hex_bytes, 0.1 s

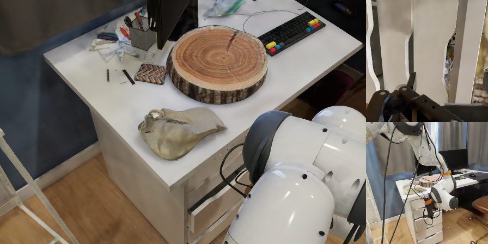R 195 981 609, -63 39 67, -28 -92 27, 88. Camera 950, 0 77 64, 100 0 0

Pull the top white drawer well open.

7EE7B087A7AF7FE81E000
